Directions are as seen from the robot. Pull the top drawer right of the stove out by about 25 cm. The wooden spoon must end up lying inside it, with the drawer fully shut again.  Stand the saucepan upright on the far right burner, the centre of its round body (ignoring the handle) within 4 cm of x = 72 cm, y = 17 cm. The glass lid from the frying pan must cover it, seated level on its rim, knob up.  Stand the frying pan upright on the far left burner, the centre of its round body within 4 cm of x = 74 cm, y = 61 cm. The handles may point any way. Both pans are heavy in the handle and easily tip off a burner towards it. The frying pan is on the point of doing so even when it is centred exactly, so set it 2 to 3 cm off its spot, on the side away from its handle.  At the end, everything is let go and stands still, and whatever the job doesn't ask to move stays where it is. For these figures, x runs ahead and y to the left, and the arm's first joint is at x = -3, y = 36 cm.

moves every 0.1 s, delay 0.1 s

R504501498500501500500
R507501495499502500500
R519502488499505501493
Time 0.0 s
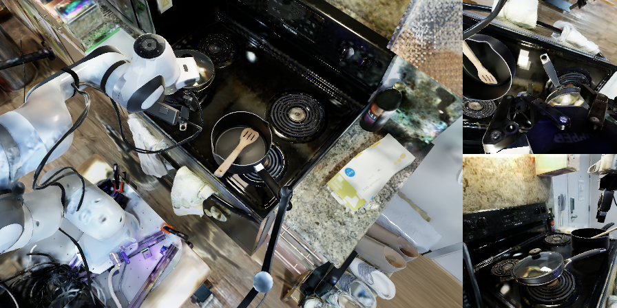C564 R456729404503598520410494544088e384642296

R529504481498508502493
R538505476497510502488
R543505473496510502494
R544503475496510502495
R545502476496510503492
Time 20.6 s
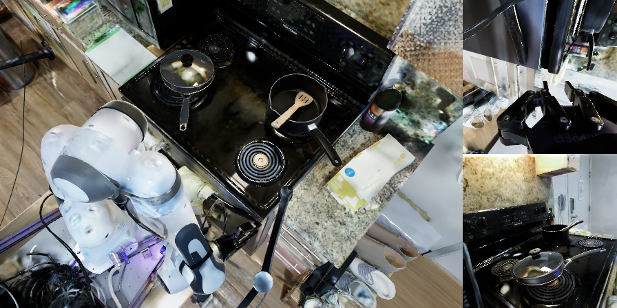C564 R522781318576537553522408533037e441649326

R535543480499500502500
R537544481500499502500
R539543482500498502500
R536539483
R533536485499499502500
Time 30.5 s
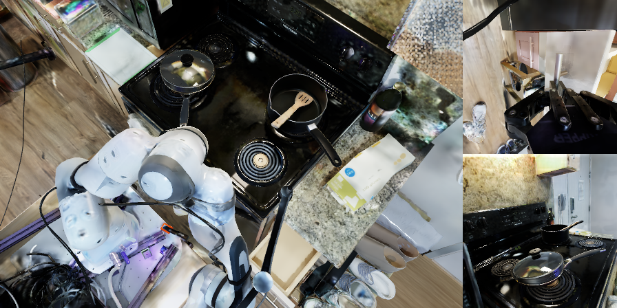C564 R515817279550579536554439558011e467675331

R473504473492499504490
R476504476493499504490
R481504481494499503490
R485504486494499503490
R488504489494499502490
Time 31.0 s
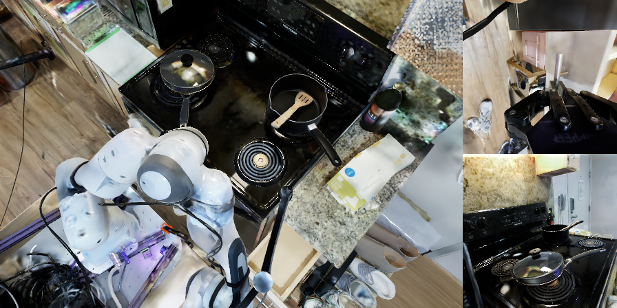C564 R512817276549581534556442559011e467675331

R490504491495499502490
R492504493495499502490
R492504493495499502490
R492504493496499502490
R492504493496499502490
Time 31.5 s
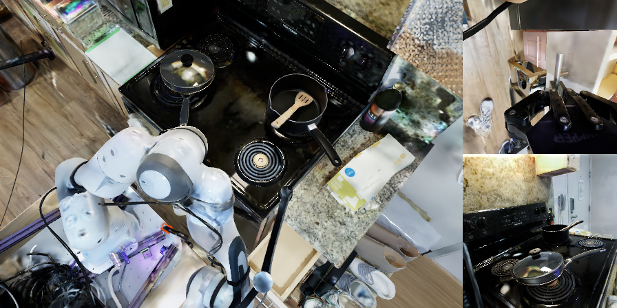C564 R512817276548581533556443560011e467674332

R492504493496500501490
R492504493496500501490
R492504493497500501490
R492504493497500501490
R492504493497500501490
R492504493497500501490
R492504493497500501490
R492504493497500501490
R492504493497500501490
R492504493497500501490
R494503495497500501516
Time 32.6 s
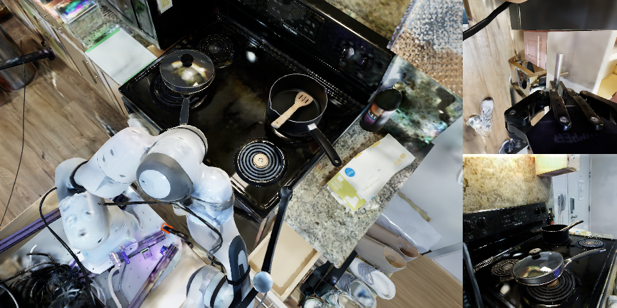C564 R512817276548582532556443560011e467674332

R495501497497500501516
R497501498497500501516
R496500501499499500511
R493501502
R492501502
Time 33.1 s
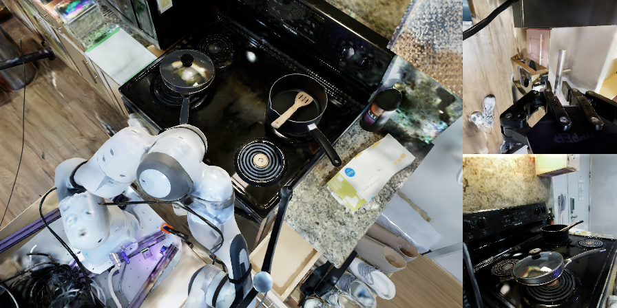C564 R513817274547583530556446562029e467674332

R492501502
R492501502
R492501502
R492501502
R492500503
R494499503
R497498503
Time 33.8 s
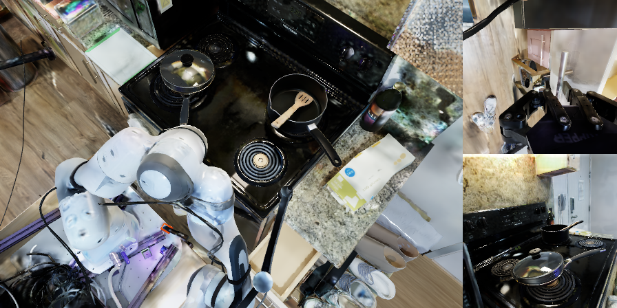C564 R511818274547583530557446562029e467674332

R499497503
R499497503
R499497503
R499497502
R500497502
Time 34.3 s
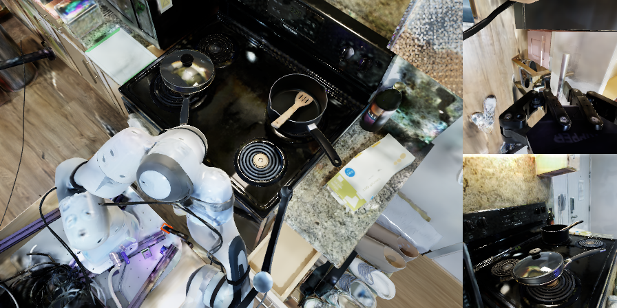C564 R511818274547583530556446563029e467674331

R501497501
R502498501
R502498501
hold
hold
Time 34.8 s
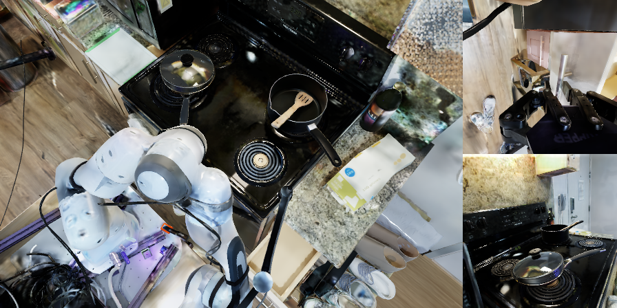C564 R511817275547583530556445562029e466673331

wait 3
R496496499
R492492499
R480480502
R470470505500500497500
R464465513499500494500
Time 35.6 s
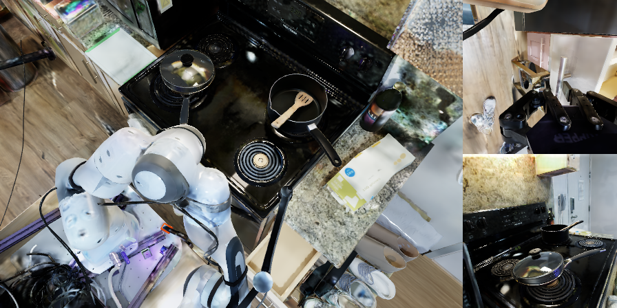C564 R507815275546583531556445563029e463669330

R462465522499500491500
R462468529499499490500
R471475525499499492500
R481467531501495489500
R489458537502490486500
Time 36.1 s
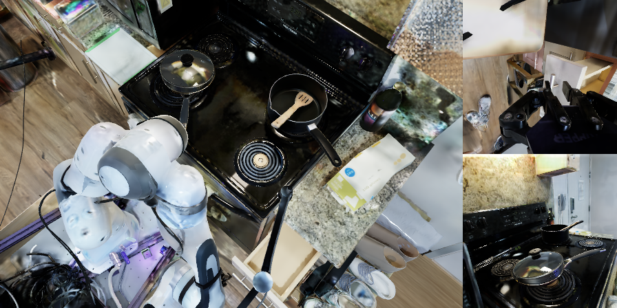C564 R494805282553578533548440564029e452657328

R493463544503487484500
R496470550504487483500
R496479546504489485500
R496487545503488486500
R498491544503487487500
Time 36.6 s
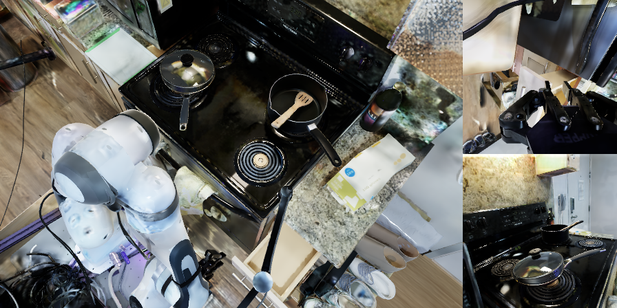C564 R491796299560565547524429566029e440648323

R499494541502488488500
R505491537499488492500
R512486533496489494500
R518479534494489495500
R516481526495492497500
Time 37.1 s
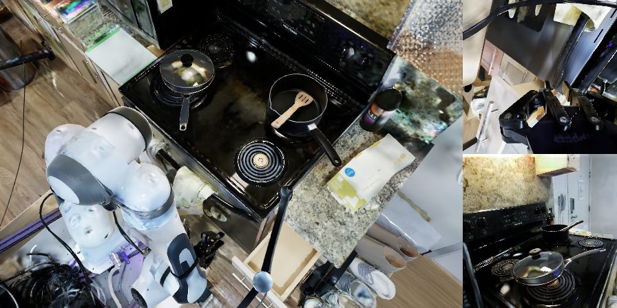C564 R492792315557558558505427568029e434645321

R520472532493490497500
R524465537491488498500
R525457543488485498500
R527451547487484499500
R523448545486485500500
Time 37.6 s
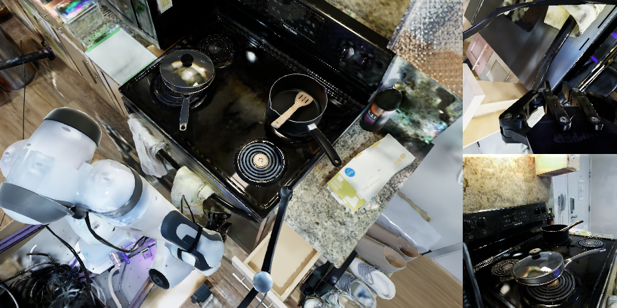C564 R498782330546565560487438577029e415640311

R519449542484485500500
R516452540483486501500
R512457539482487502500
R511461538481488504500
R512465537480489505500
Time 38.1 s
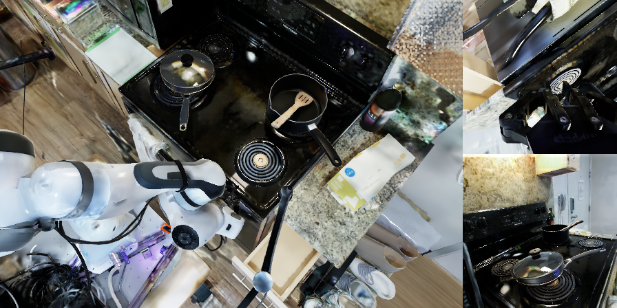C564 R504762348533577554464457583029e397639302

R516467537480489507500
R522467540480489508500
R527470542481488511507
R532473542481488512507
R535482539482489513508
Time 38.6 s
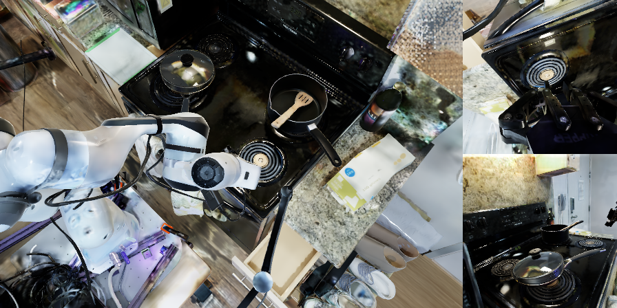C564 R510744363523590538447479582037e393638310

R537490538482490514500
R534498533485493513500
R535501533485492514500
R535501534485491514500
R532503531487493513500
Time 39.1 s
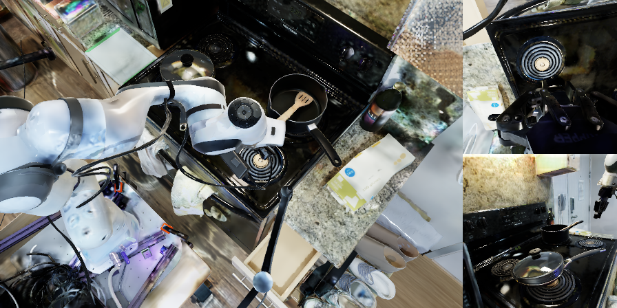C564 R518736373510597521435490576039e404638320

R534500535486492512507
R534499537485491512507
R530500534487492511505
R530504536486492511500
R529508535486493511500
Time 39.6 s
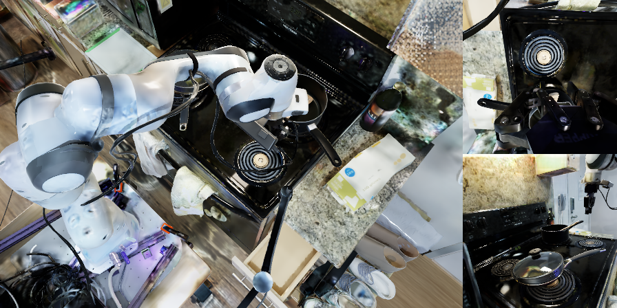C564 R527730382501600507425496566047e419640330

R527510534487493510500
R522513530490495509500
R519516527491496508505
R515518524491496508505
R513518523492496507505
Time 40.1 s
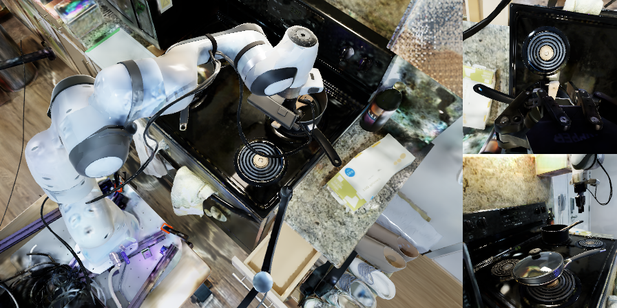C564 R534729389495600495420499560051e431646338

R511518523493496506500
R510518521493496506500
R508518520494496506500
R508517519494496506500
R507516519493496506500
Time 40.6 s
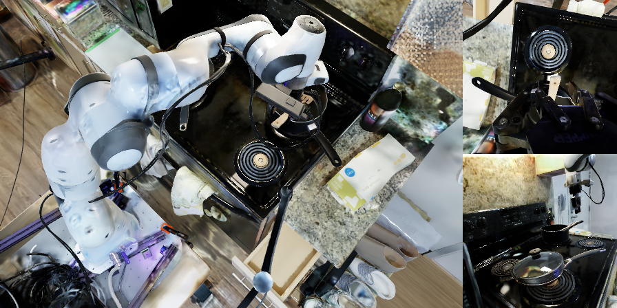C564 R536730393493599489417500556052e437650343

R506516517494496505500
R504516516495498504500
R502516514496499504500
R501516512497499504500
R500516511497499504500
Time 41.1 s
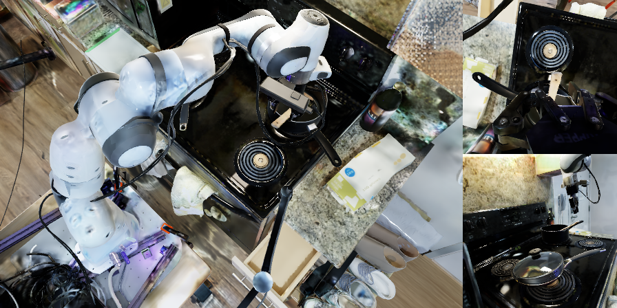C564 R538730395492599485416501554052e440653346

R499516511497500504500
R500516510498500503500
R501513507
R501508503
R501502500
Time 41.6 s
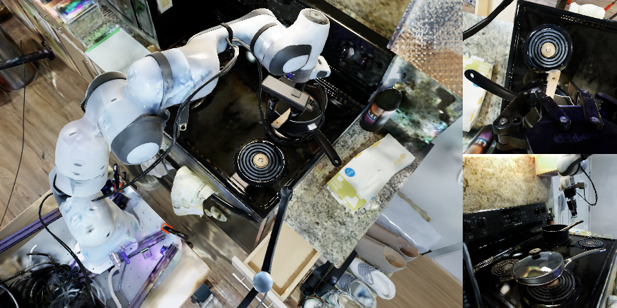C564 R538734398489598483415500553052e442655348

R500498499
R499496499
R498497500
R497499501
R496500501
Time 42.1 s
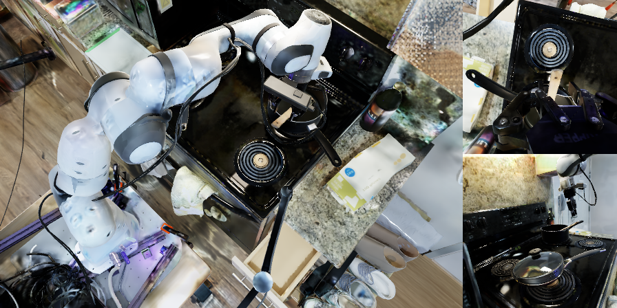C564 R539734397489598482415500553052e443656349

R496500501
R496500500
R497500500
R497500499
R497500499
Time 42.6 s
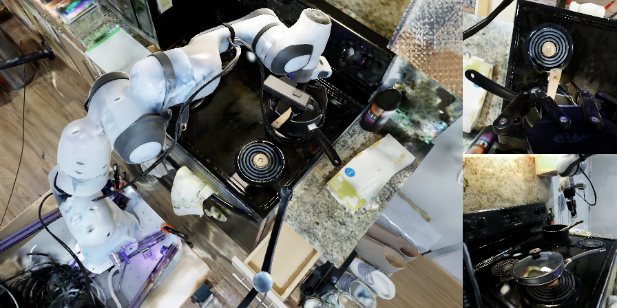C564 R538734398489598483416500554052e443656349

R497500499
R497505499500501500500
R498510501500502500500
R500521503500504500500
R502528506500505500500
R504528507500505499500
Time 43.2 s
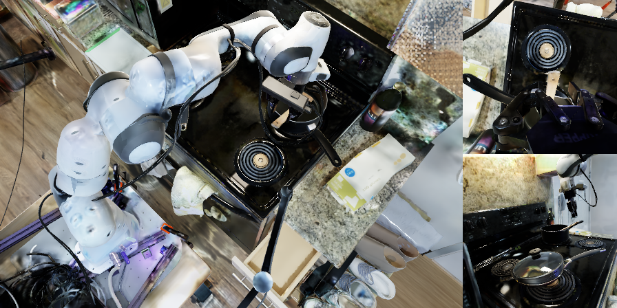C564 R536737397487598483418499557052e443656349

R506529506500503499500
R508527506
R508524505
R508521505501501498500
R508519505
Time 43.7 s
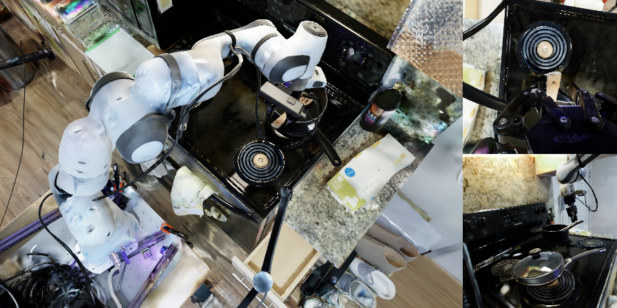C564 R536744398486597483420499559052e444657349

R508517505
R508516504
R508516504
R508516504
R508513505
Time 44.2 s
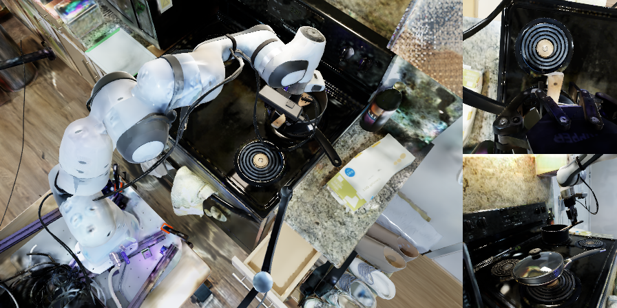C564 R536748398486598483420499560052e444657350

R508511505
R508508505
R508507505
R508507505500500498460
R508507504500500498460
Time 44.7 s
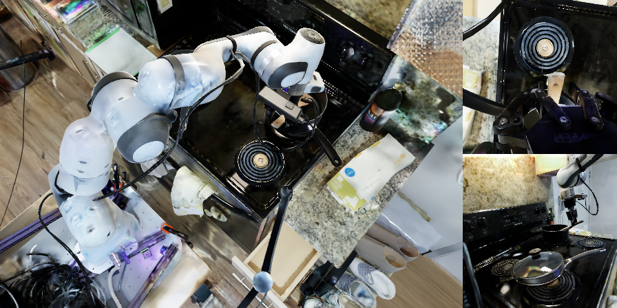C564 R536749398486598483420499560049e444657350

R507507504500500499460
R506505502500500499460
R505502501500500500469
R504500501500500500475
R504500501500500500475
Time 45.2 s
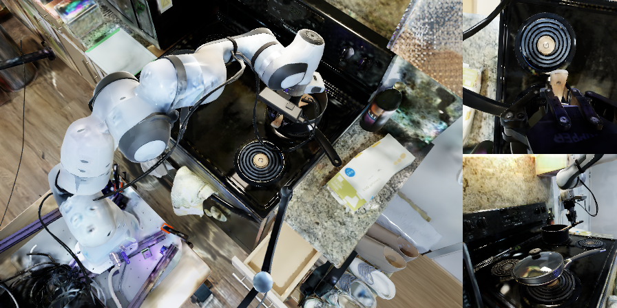C564 R537751399487598484420500560025e445658350

R503500501500500500475
R503500501
hold
hold
hold
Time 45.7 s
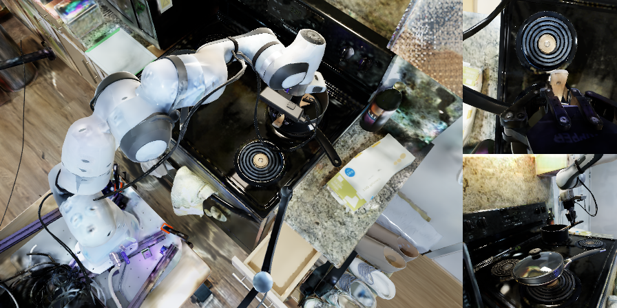C564 R538751399488598484420500560025e445659351

hold
R498500499
R498500499
R498500499
R498500499
R498500499
R498500499
R498500499
R498500499
R498500499
R498500499
R498500499
R498500499
R496496497
R494491494
R489480487504500497490
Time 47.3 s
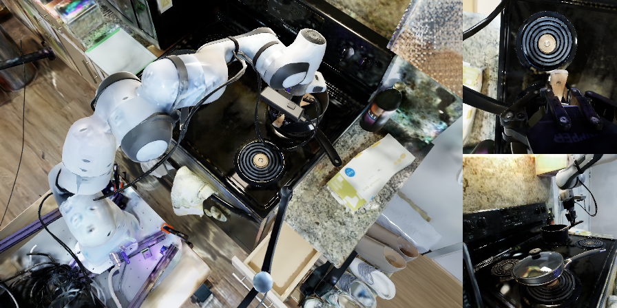C564 R538751399487598483420500560025e444657350

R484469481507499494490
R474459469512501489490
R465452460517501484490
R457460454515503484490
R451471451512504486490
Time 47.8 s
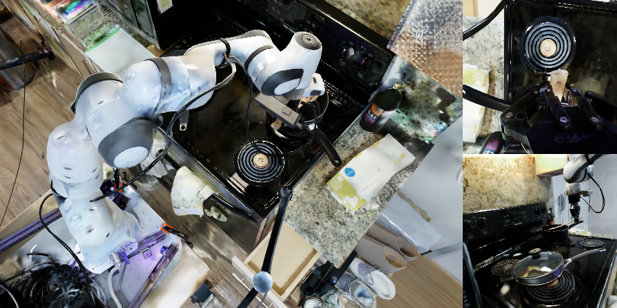C564 R535740391495600494423500563025e434649341

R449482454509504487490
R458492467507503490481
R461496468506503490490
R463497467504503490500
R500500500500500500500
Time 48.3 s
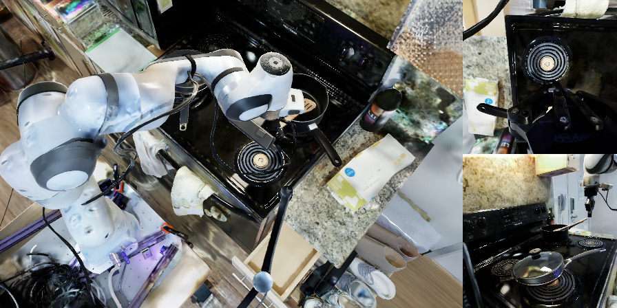C564 R522736377504600502426501567000e416639328

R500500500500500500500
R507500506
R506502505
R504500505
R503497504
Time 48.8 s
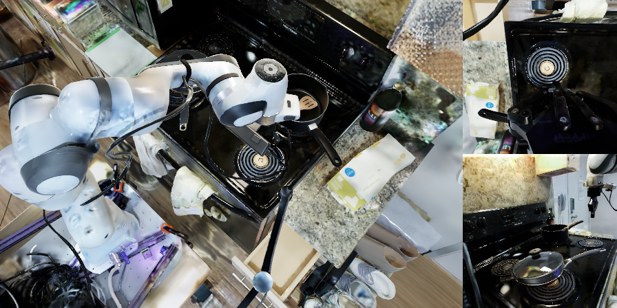C564 R522737376502600501426501568000e414639327

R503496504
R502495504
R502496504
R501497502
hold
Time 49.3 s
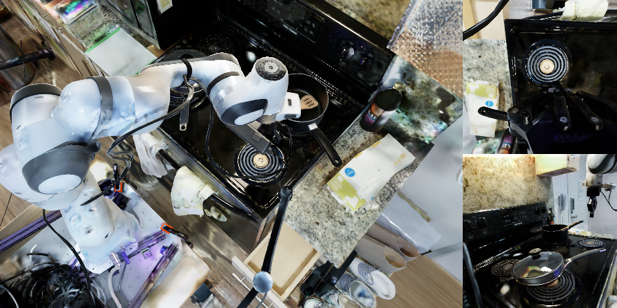C564 R522736377503600502426501567000e414639327

hold
hold
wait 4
R502500504499500501514
R504500508
R512499519496502504514
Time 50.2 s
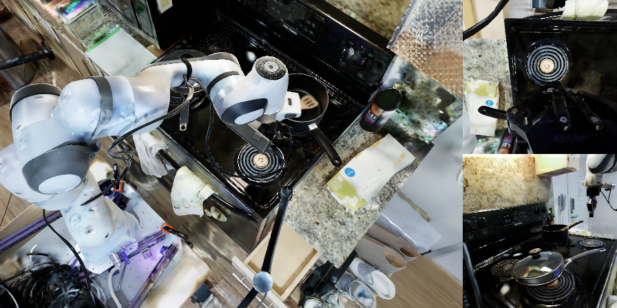C564 R523735378504600502426501567011e416640328

R518500529494503507506
R526500538492505509522
R530503542491505509519
R531504540491505509516
R527505531493504507507
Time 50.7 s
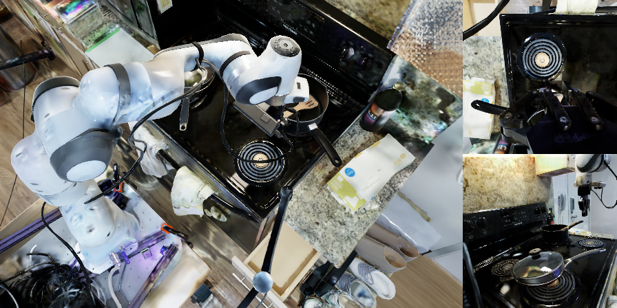C564 R527734389495600495428500569036e425643336

R525504525494504506513
R521502520495503505513
R518500518495503505510
R515500516496503504500
R513501515496503503500
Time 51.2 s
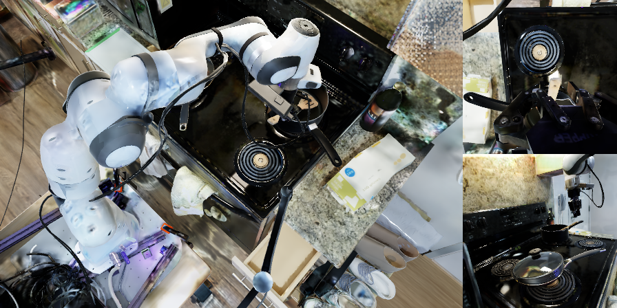C564 R532734397489599489429500571049e436650344

R512502513497503503500
R511502511497503503500
R510502510497503503500
R510501510497503503500
R508502508498503502500
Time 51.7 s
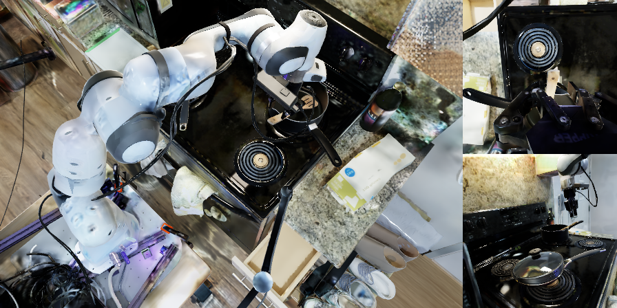C564 R535734401487598486430500572049e441654348

R507502506499503501500
R505502504
R503502502
R502501501
R502502501
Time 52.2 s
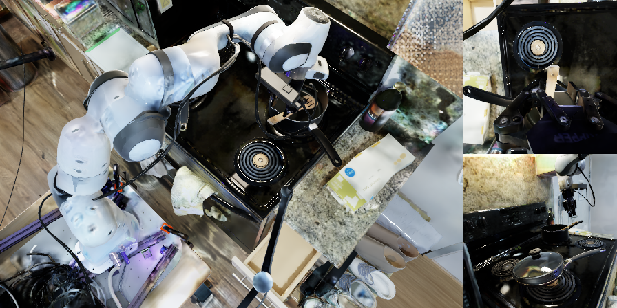C564 R536734402486598486431501572049e443657350

R502502501
R502502501
R502501500
hold
hold
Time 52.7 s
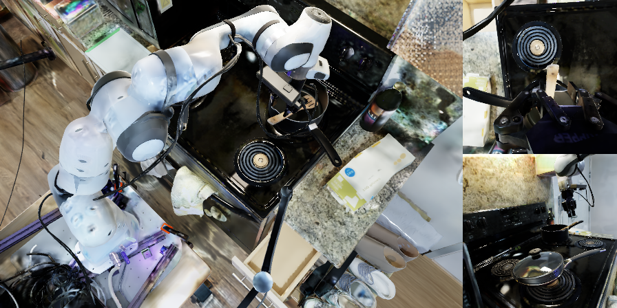C564 R536734402485598486432501573049e444658350

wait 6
R499505499
R500511500
R500522501500499500500
R501530501
R502531502
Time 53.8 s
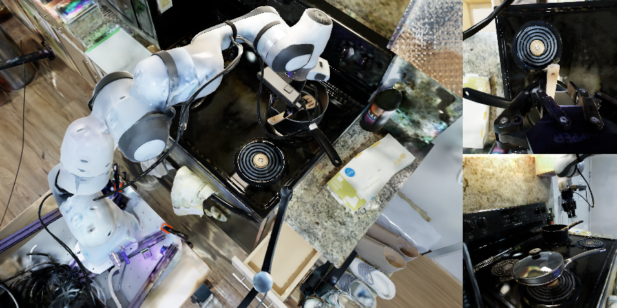C564 R536737402484598485432500573049e445658351

R502530502
R501525501
R501521501
R500518501
R500515501
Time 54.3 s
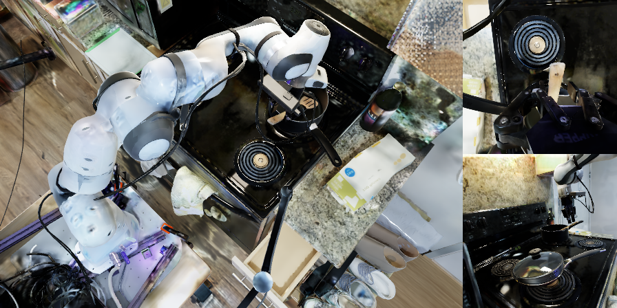C564 R537746403484598485432500573049e446660352

R500515501
R500514500
R500515500
R500513500
R500510501
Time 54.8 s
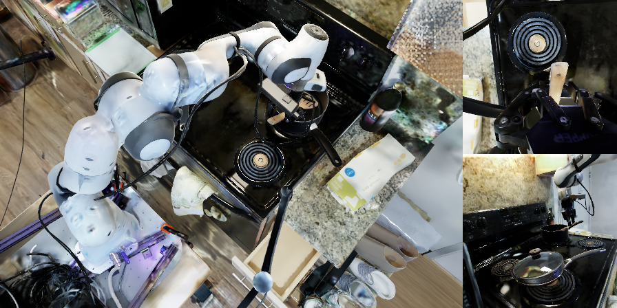C564 R537749403484598485432500573049e447660352

R500507501
R500505501
R500505501
R500505501
R499504500
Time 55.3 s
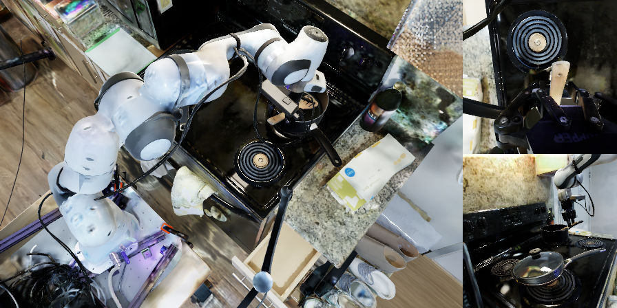C564 R537751403485598485432500573049e447661352

R498502499500499500460
R497499499500499500460
R498497499500499500460
R498497500500499500463
R498497499500499500472
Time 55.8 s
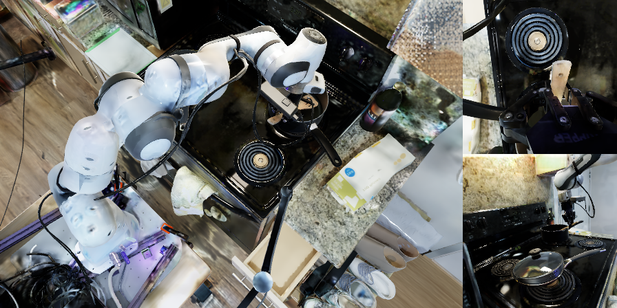C564 R537752403485598486432500573025e447660352

R499498499500499500475
R499498498500499500475
R500499498500499500475
hold
hold
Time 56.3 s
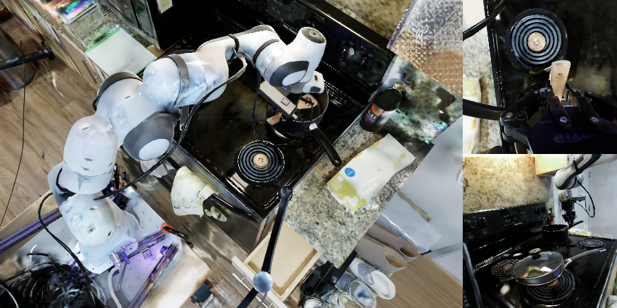C564 R537751403485598486431500573025e446660352

hold
hold
hold
hold
hold
